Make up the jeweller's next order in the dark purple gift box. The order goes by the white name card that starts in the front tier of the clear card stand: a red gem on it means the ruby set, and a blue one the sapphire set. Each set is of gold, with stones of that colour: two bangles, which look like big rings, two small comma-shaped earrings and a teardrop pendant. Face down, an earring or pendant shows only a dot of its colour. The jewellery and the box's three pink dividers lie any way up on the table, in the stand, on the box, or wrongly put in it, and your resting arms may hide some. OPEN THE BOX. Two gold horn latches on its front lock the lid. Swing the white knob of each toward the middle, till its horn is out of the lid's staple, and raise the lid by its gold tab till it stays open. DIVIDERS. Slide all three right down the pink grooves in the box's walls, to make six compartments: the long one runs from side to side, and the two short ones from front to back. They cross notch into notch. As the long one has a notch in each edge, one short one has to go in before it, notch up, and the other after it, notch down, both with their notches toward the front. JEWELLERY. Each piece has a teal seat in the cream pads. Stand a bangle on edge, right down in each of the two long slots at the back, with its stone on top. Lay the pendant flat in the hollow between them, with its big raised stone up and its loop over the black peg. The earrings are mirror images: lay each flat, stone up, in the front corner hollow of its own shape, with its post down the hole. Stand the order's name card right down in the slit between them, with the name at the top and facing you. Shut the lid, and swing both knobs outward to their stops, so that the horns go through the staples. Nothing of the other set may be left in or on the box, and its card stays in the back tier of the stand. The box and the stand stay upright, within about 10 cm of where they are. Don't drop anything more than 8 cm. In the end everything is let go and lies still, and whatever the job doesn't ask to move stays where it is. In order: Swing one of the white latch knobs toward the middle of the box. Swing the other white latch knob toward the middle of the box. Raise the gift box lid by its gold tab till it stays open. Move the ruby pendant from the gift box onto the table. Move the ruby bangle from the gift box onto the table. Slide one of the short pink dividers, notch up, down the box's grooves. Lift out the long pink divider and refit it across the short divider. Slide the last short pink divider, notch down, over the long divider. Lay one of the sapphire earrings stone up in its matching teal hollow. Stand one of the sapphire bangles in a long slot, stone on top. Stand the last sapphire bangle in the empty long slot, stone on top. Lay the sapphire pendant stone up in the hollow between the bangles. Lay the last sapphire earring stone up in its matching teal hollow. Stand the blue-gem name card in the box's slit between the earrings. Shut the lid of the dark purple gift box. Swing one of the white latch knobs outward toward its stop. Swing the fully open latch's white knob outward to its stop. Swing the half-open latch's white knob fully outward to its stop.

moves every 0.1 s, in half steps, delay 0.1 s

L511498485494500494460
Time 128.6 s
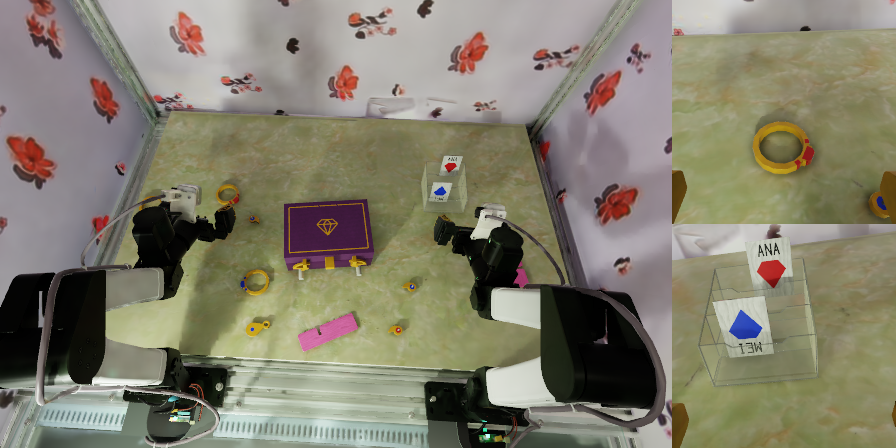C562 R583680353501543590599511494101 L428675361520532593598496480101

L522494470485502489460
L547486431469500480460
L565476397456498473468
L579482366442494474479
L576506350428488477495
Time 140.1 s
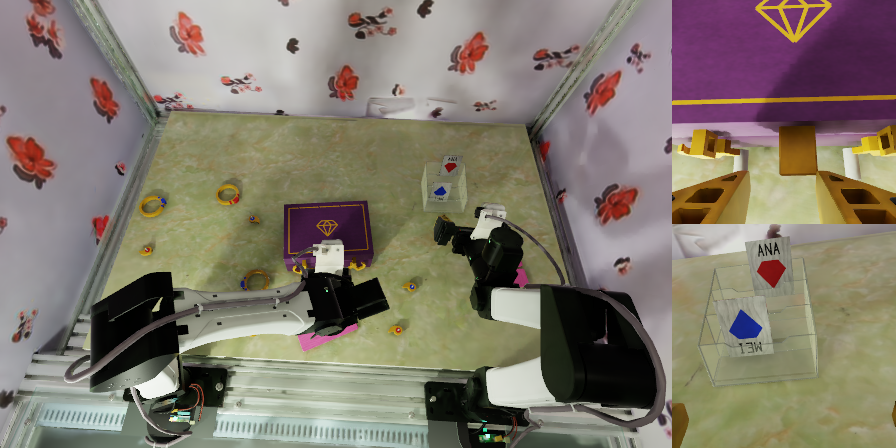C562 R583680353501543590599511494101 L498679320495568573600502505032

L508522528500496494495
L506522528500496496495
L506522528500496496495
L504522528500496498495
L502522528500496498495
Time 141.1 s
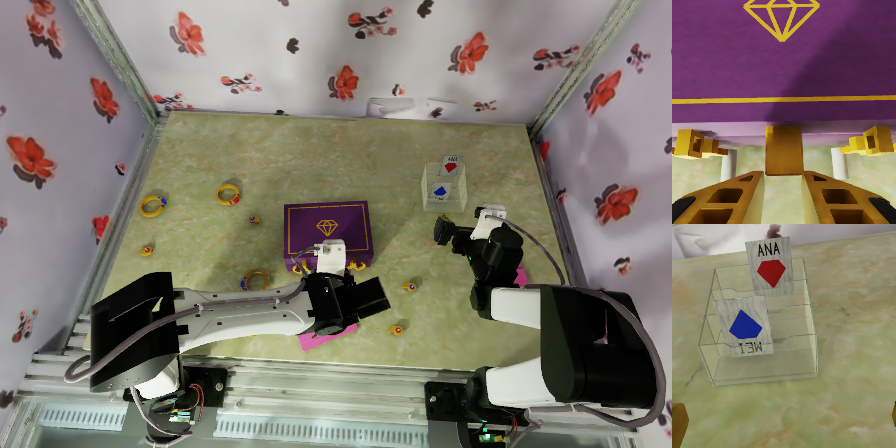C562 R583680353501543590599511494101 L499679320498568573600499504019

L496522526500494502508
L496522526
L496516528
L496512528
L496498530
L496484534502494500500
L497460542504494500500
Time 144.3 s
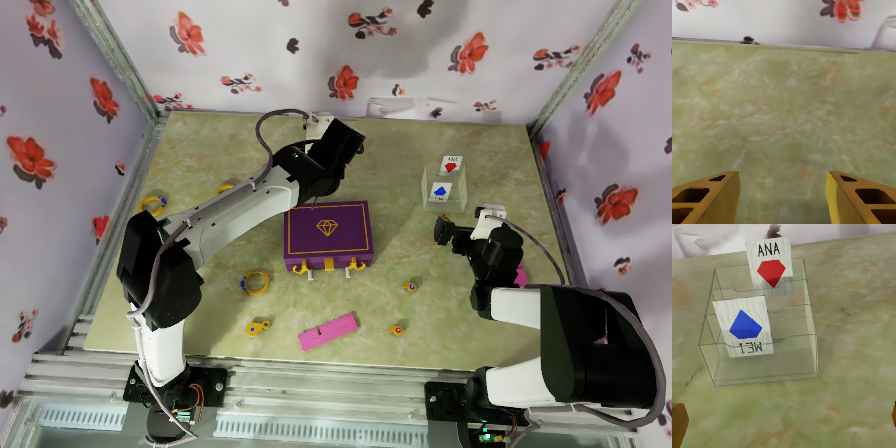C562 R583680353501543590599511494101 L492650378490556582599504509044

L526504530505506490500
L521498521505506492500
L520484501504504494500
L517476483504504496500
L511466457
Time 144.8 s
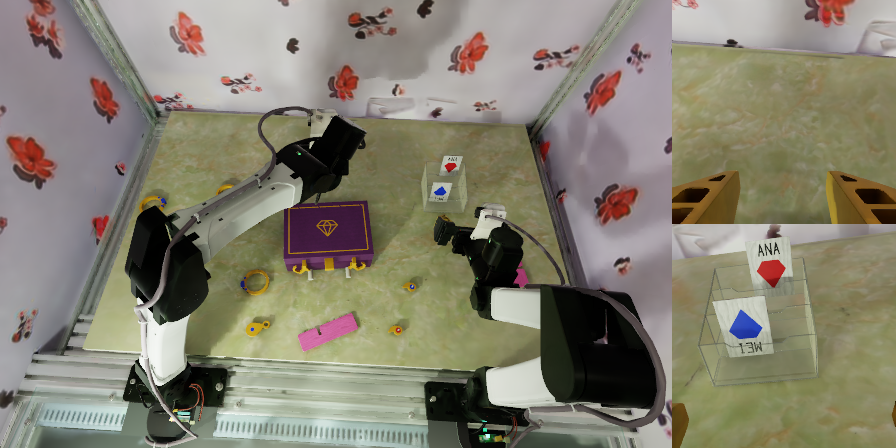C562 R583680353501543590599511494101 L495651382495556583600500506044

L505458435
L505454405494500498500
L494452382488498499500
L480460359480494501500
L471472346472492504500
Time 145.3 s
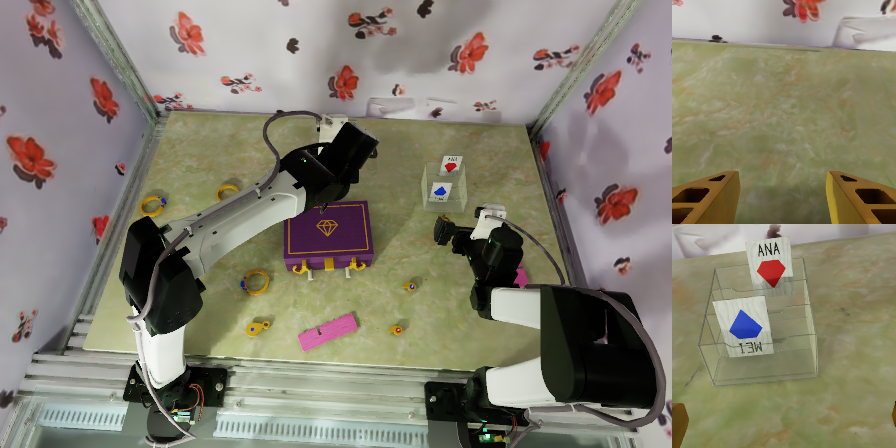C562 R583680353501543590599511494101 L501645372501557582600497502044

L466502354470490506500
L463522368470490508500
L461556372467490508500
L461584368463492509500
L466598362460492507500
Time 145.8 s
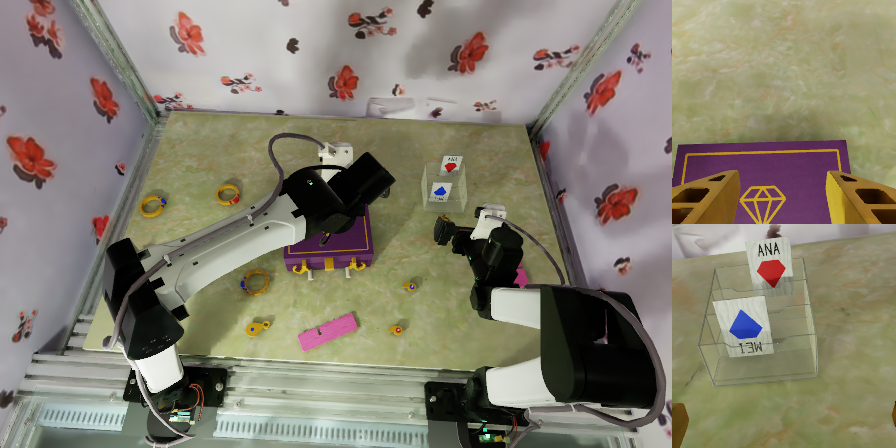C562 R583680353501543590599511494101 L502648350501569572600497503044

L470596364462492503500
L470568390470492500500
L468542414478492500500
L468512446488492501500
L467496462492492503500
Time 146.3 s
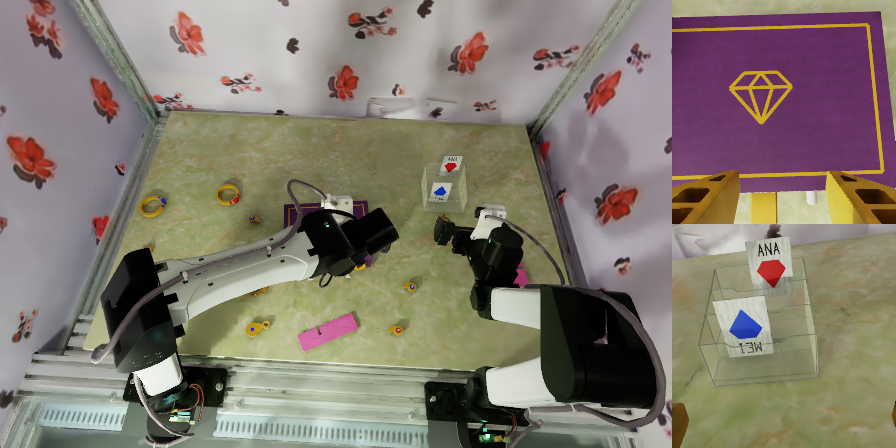C562 R583680353501543590599511494101 L503667332499582558600498503044

L468490470496494504500
L468488472496496504500
L468488474496498504500
L468488474498498506500
L470490478498498506500
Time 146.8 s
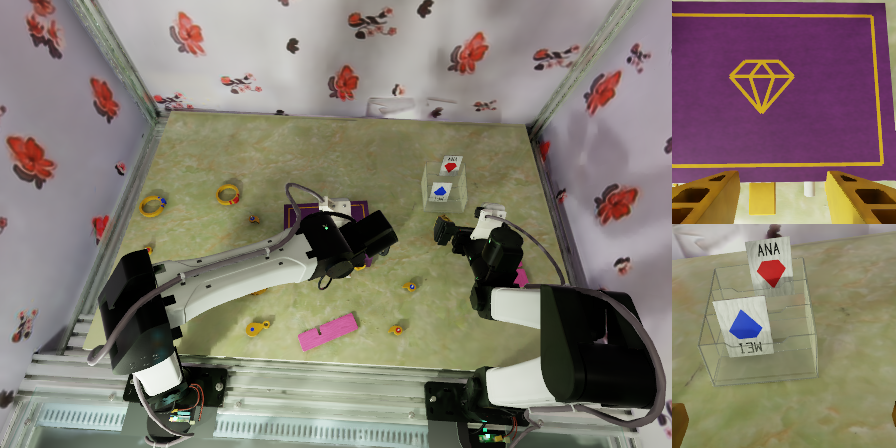C562 R583680353501543590599511494101 L502666330500582557600496505044

L475498484499498508500
L479506493499498508500
L486508497498498506500
L494502500
L498500504
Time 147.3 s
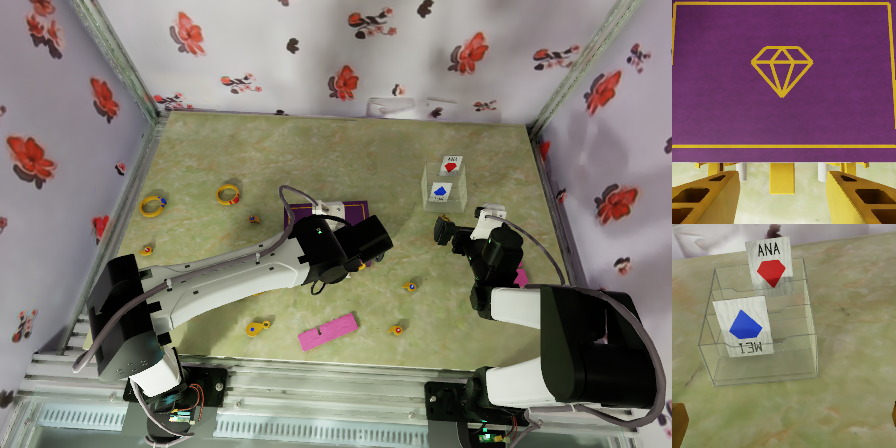C562 R583680353501543590599511494101 L499666327498583555600498506044

L500498504
L500498504
L500498504
L500498504
L500498504
L500498504
L502498504
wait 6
L504512494508500501495
L503522486514500503495
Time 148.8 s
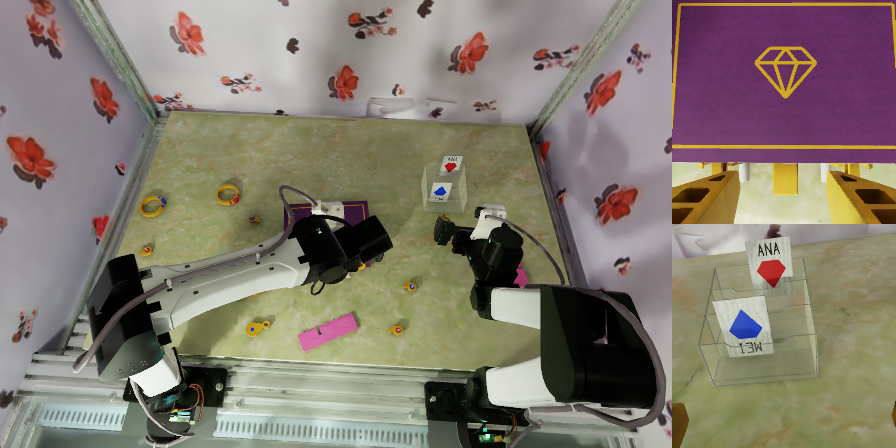C562 R583680353501543590599511494101 L498666328497583556600499506043

L504550466526500502500
L507568453538498499500
L510554467538498493500
L515526491535494486500
L517510519525492482500
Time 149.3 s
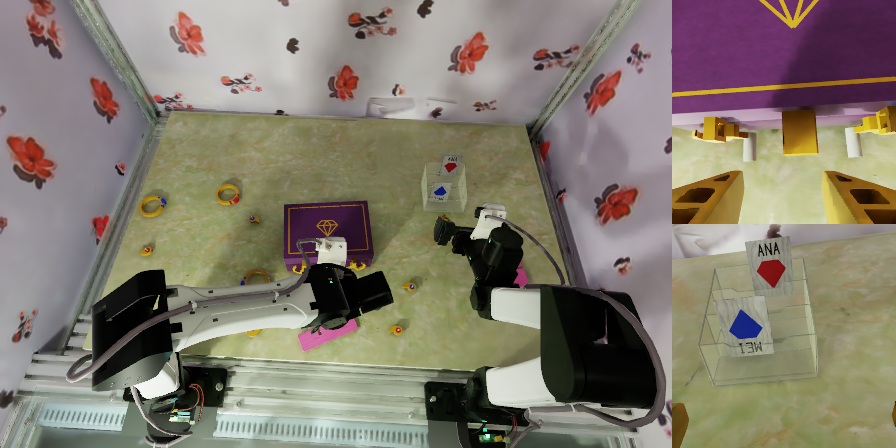C562 R583680353501543590599511494101 L498677318494574567600507502040

L510510529517492485500
L502520534509494491500
L497530538506494496500
L494530534
L496532524
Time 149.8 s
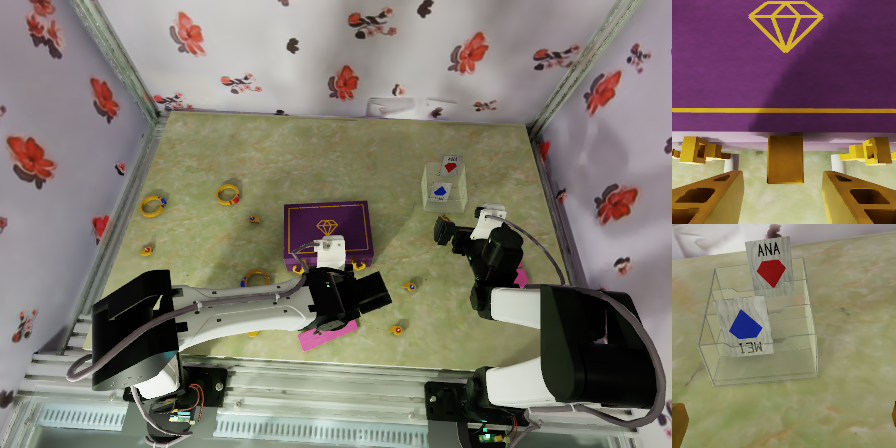C562 R583680353501543590599511494101 L499677322496569572600498507040

L499532514
L497530508
L494528506
L492528507
L492528507
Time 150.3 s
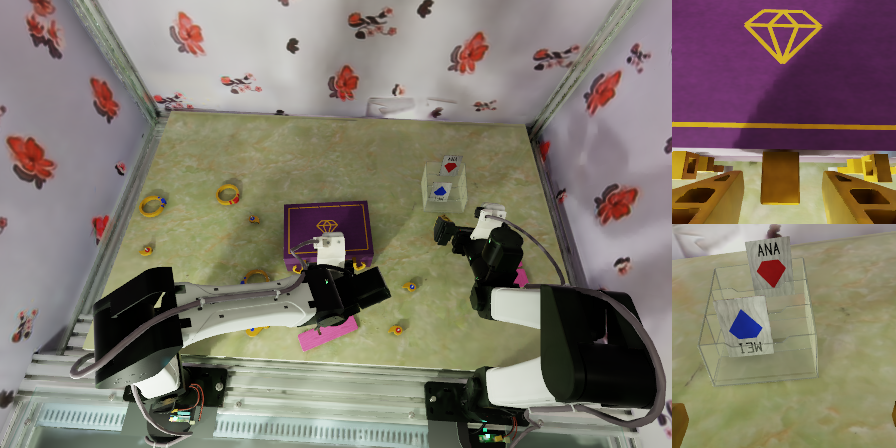C562 R583680353501543590599511494101 L499678324497568573600497507040

L492526507
L494522504
L498512502
hold
hold
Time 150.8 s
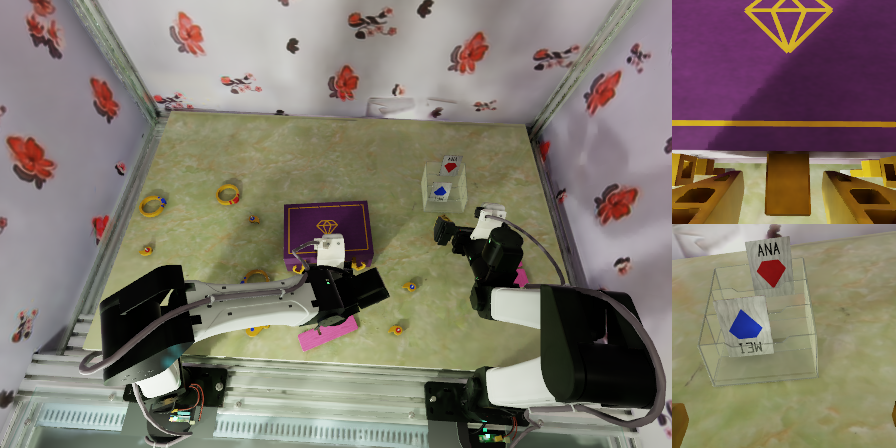C562 R583680353501543590599511494101 L499681325496568573600499507040

hold
L498502500500500500495
L498502500500500500495
L498502500500500500495
L500500500500500500495
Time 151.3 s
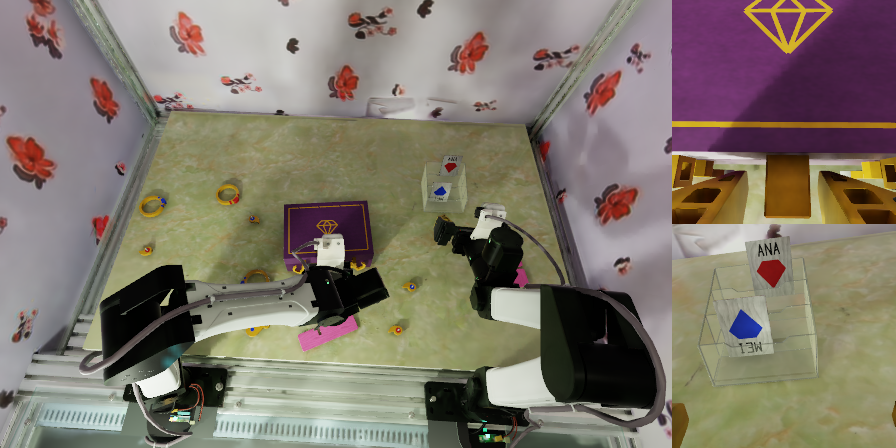C562 R583680353501543590599511494101 L498682325496568573600499507035

L500498500500500500495
L500498500500500500495
L500498500500500500495
L500498500500500500495
L500498500500500500495
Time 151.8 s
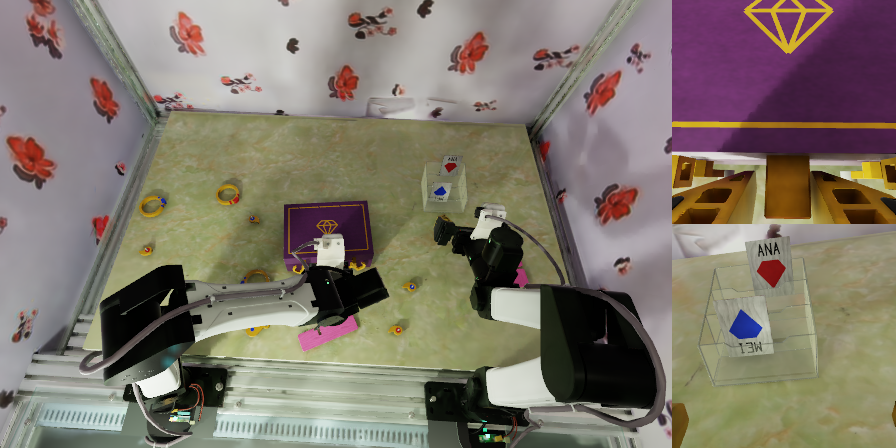C562 R583680353501543590599511494101 L498682325496568573600499507026

L500498500500500500495
L500498500500500500495
L498498498500500500495
L498500498500500500495
L498500498500500500495
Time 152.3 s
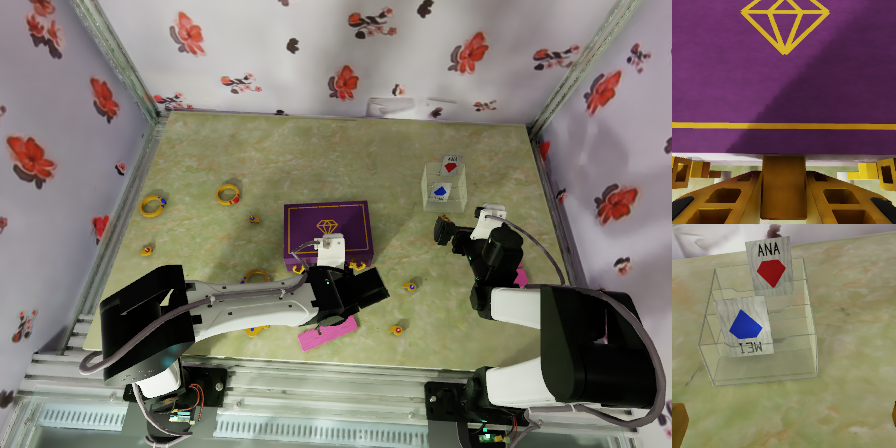C562 R583680353501543590599511494101 L499681325496568573600499506020

L498500498500500500495
L496500498500500502508
hold
L498496498
L498494500
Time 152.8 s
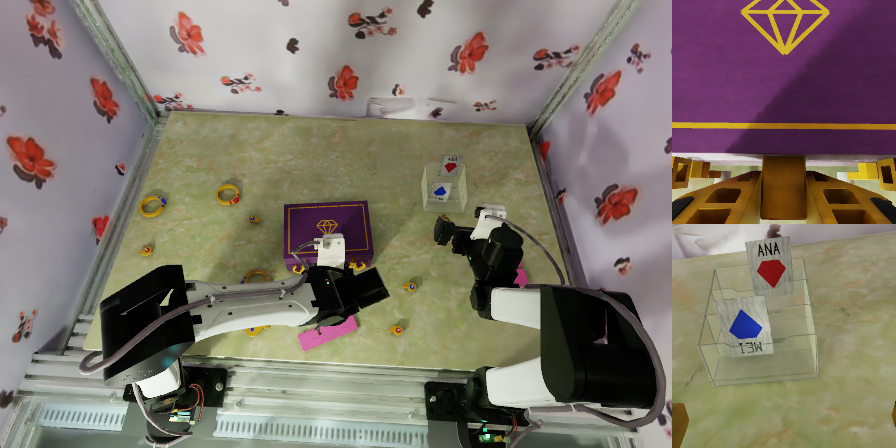C562 R583680353501543590599511494101 L499681325496568573600499506020

L498486500
L498478502
L498464506
L499450508502500500500
L497432514504500500500
L496418522
L496404530508500497500
L495392540510500497500
L496390550514500497500
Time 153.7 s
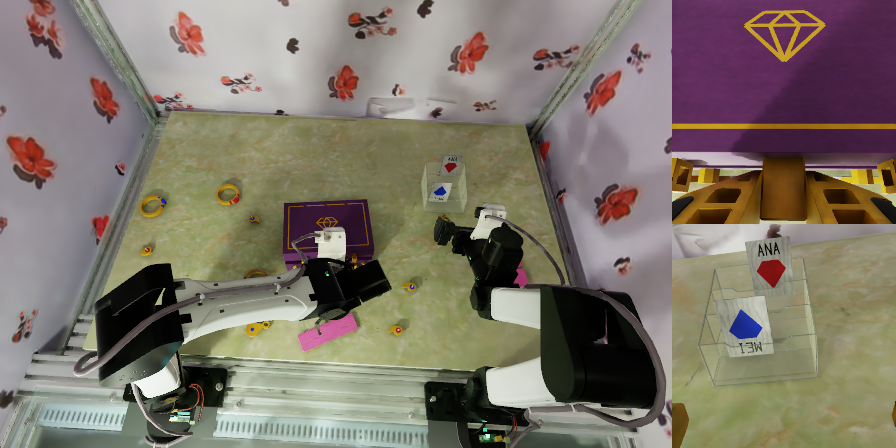C562 R583680353501543590599511494101 L499676326496569572600500506020

L494390557514500497500
L490396563516500499500
L491398569516498499500
L491404575516498499500
L491410579516498499500
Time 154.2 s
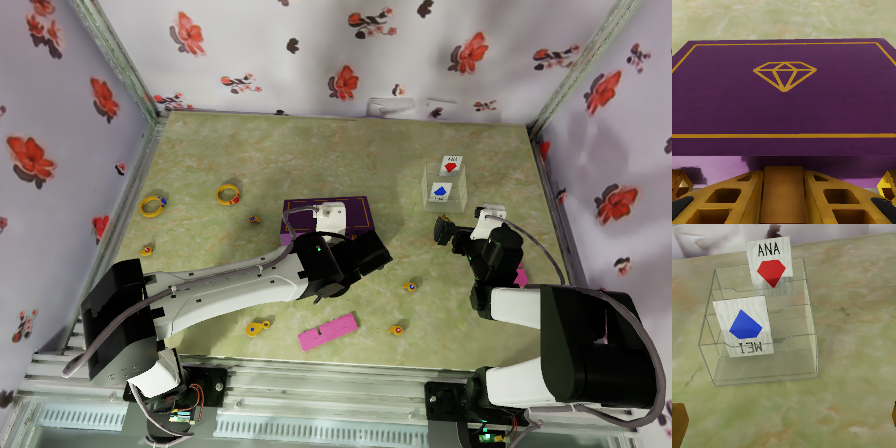C562 R583680353501543590599511494101 L498663334496567574600500506020

L492422581514498497500
L492434581514498499500
L492444581512500501500
L492452581510500503500
L492460587510498501500
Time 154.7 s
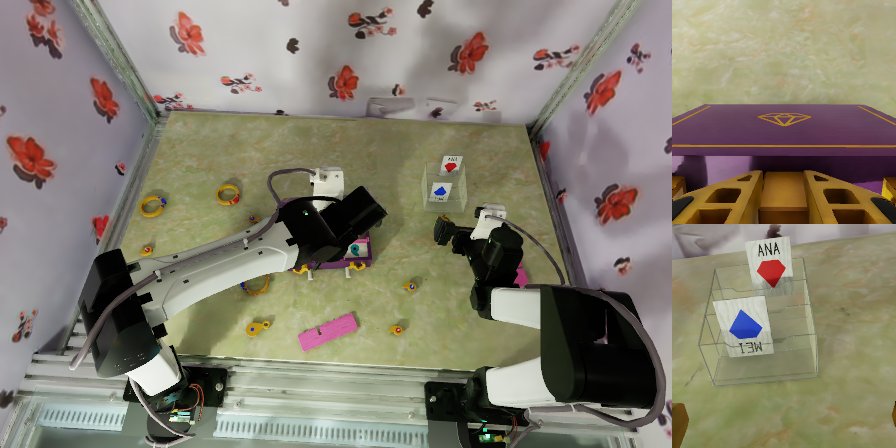C562 R583680353501543590599511494101 L498652347497563578600498506020

L492466589510498501500
L492476589510500501500
L492482591510500501500
L492490591508500501500
L492496591508500501500
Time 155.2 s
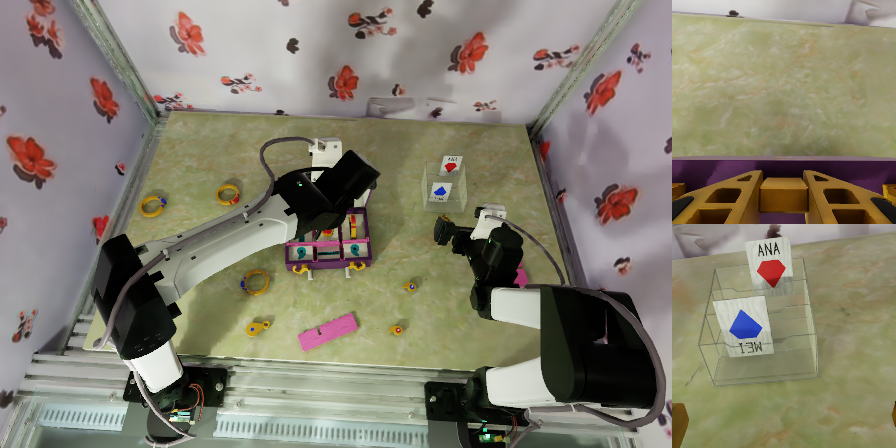C562 R583680353501543590599511494101 L497647361496559581600499506020

L494502585506500500500
L494508581506500500500
L493510573
L495512567504500500500
L496512556
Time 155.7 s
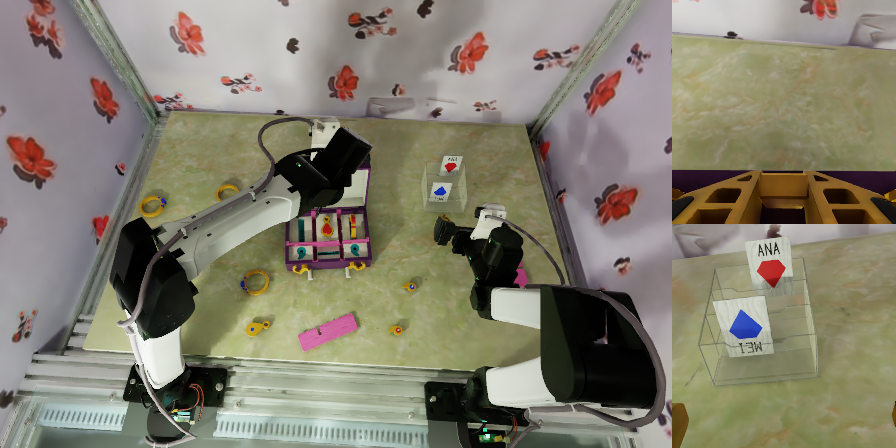C562 R583680353501543590599511494101 L496649374496556583600499506020

L495512548
L497508538
L496508534
L496504528
L498504524
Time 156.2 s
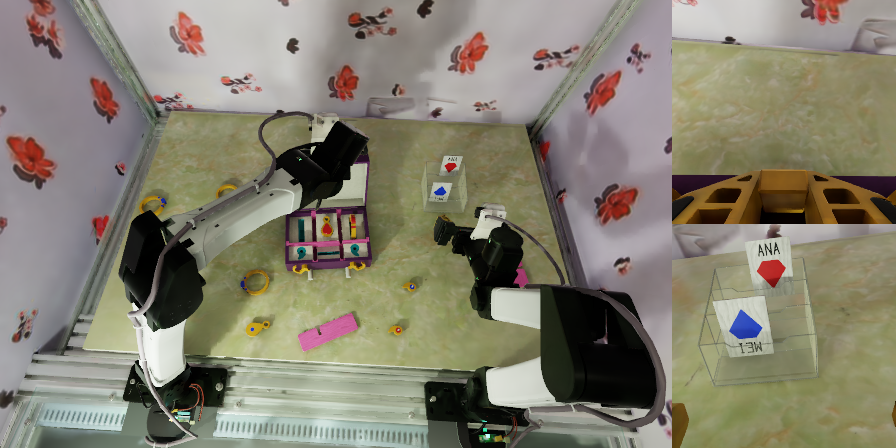C562 R583680353501543590599511494101 L496650378496556583600499506020

L498504524
L498504524
L498504524
L498504524
L497502520
L497500512
L499500508
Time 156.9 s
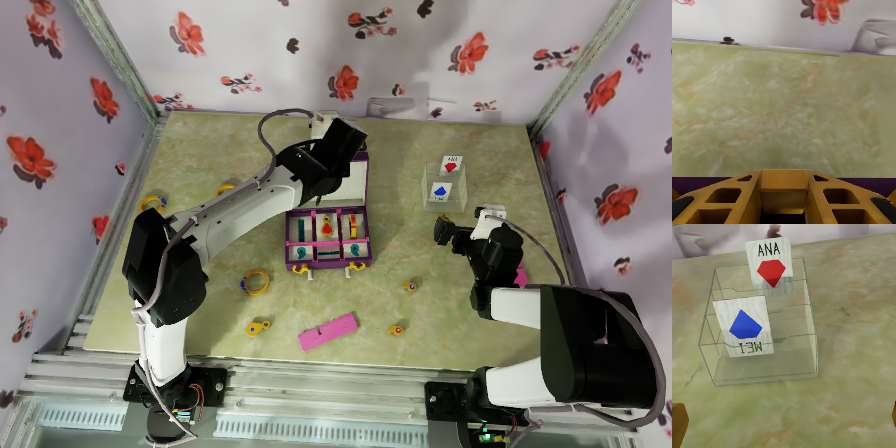C562 R583680353501543590599511494101 L496651380496556583600499506020

L499498508
L499498508502500500525
L499498508502500500525
L504498504502500498513
L508498495
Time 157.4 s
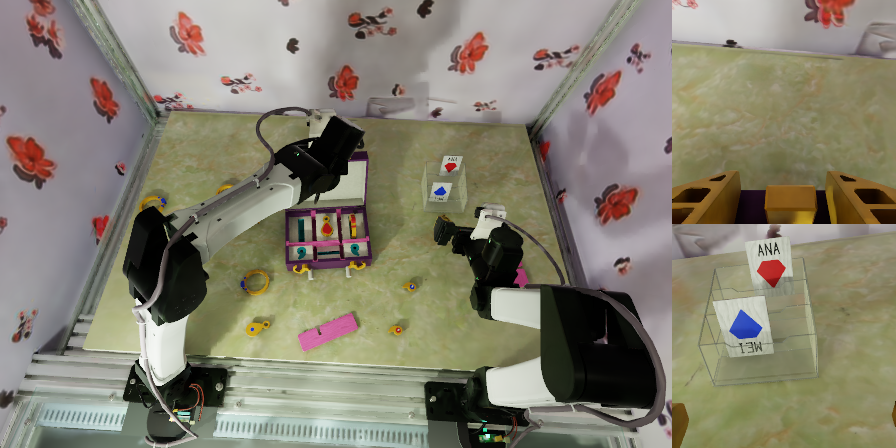C562 R583680353501543590599511494101 L494651382495556583600499506044

L506496496
L506496496
L511490483
L514482471502502500500
L514468449
L509454431
L511452403492502497500
L508450381486504495500
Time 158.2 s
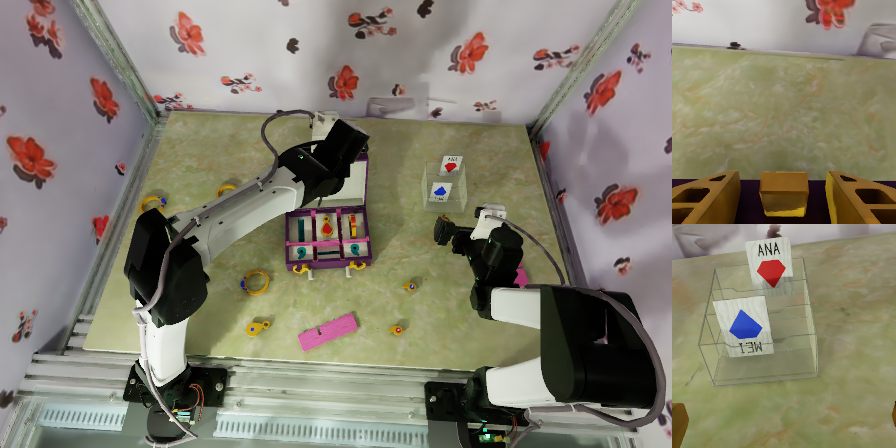C562 R583680353501543590599511494101 L496650379493555583600502507044

L502452361479502493500
L495456350475500492500
L492478356473498492500
L489498368473496492500
L489536372469496492500
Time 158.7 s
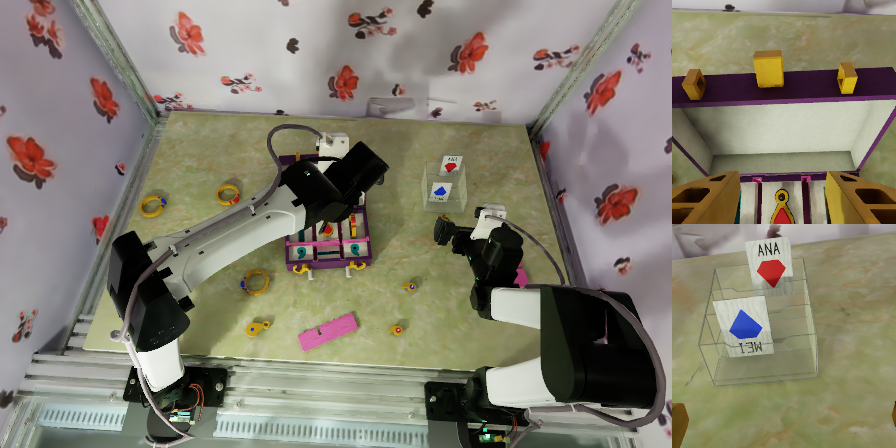C562 R583680353501543590599511494101 L499646357495564577600502504044

L489570368463496493500
L494588362459498491500
L498586362461498489500
L500558386469498486500
L498532408475496484500
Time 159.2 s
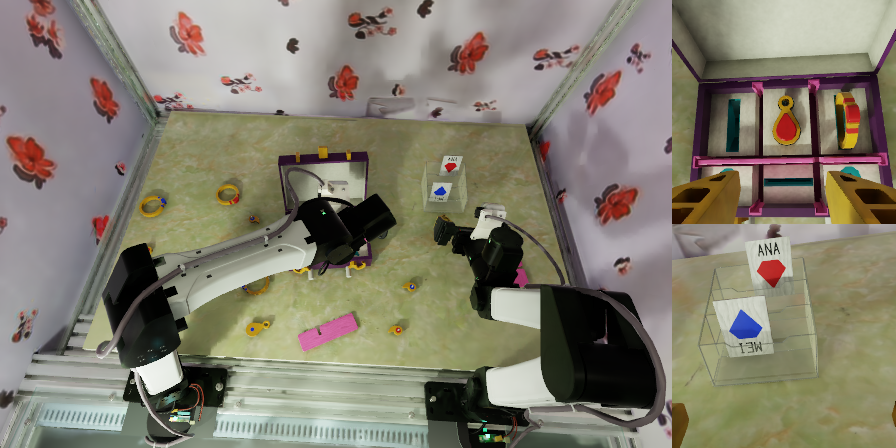C562 R583680353501543590599511494101 L499663337493577563600505504044

L498504440483496483500
L495490456489496485500
L495482464491498489500
L496482466491500491500
L496482466493500490500
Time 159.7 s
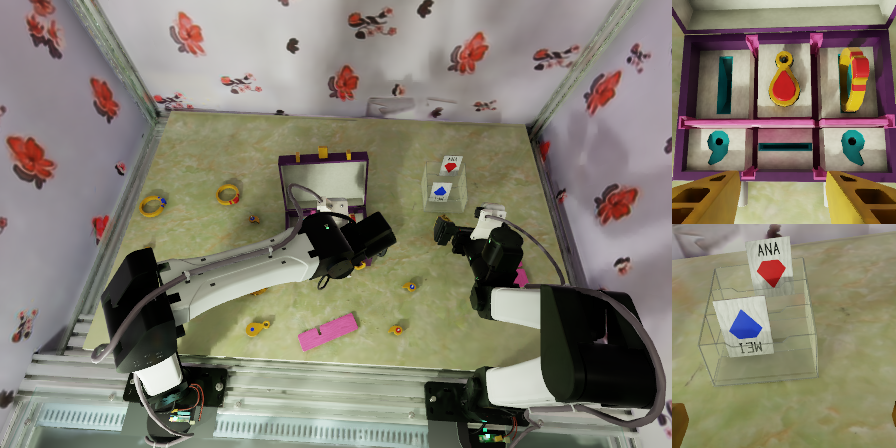C562 R583680353501543590599511494101 L499668332494581559600503507044

L494482466493500490500
L492484472494502494500
L493492482494500496500
L495502492
L498508496
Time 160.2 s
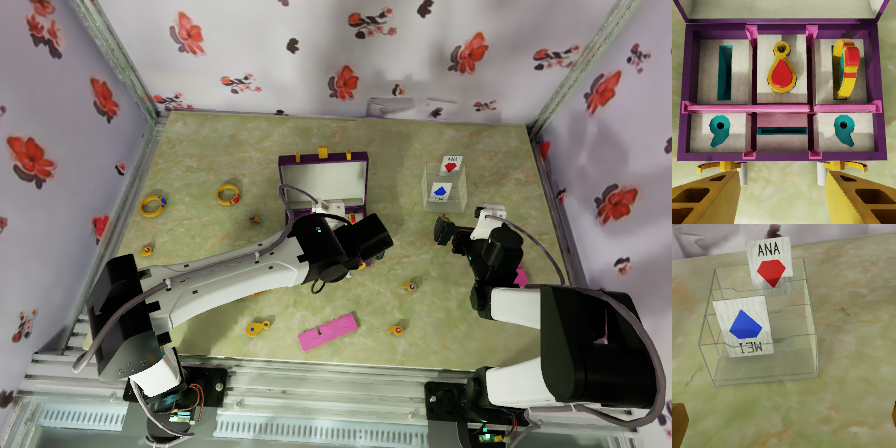C562 R583680353501543590599511494101 L499665328498582557600498506044

L498506498
L498504500
hold
hold
hold
R487502491496492496461 L497508514496504504500
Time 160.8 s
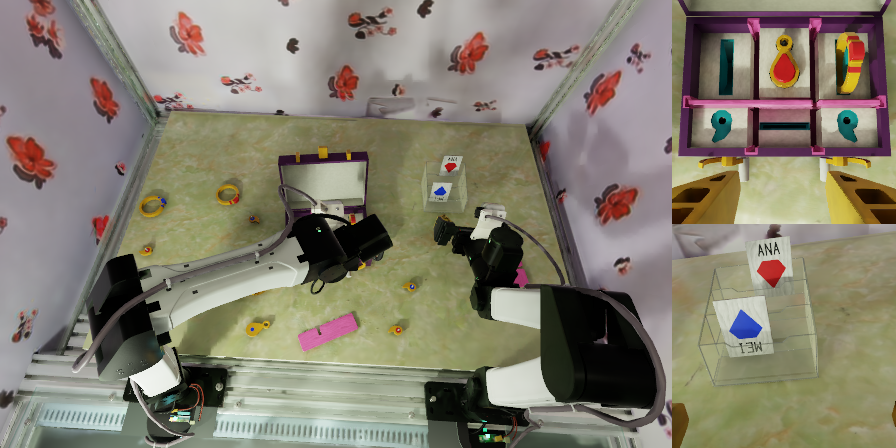C562 R583680353501543590599511494101 L499665328498583555600498507044

R475504482489484491461 L496514524490506507500
R443508454476464478480 L496532550473518510500
R413512430464442466500 L495548577457526513500
R389524408455424457500 L500562590448536508500
R382546392444414452500 L504568584444544502500
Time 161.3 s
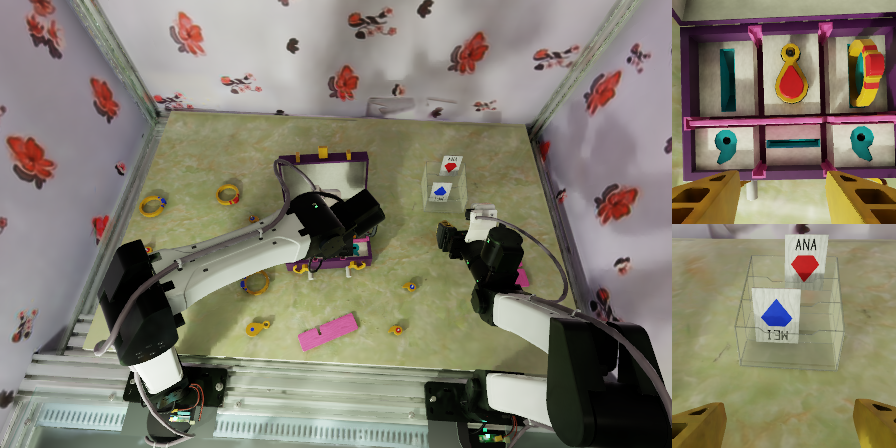C562 R575677348492549587600500509062 L497669337497589545600502503044

R378554384442408448500 L508556554454544497500
R379550380444404448500 L514540533464540495500
R385544376448400447500 L515522507478530496500
R391540373450400447500 L516512499486520495500
R397534371454398449500 L514510497492514497500
